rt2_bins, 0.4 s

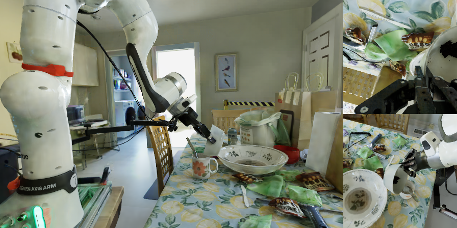R 501 270 184, 66 -18 -73, 2 98 -22, 7. Camera 290 -489 380, 6 99 -10, 100 -6 -4

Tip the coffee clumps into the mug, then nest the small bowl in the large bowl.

0 114 133 131 115 92 129 255
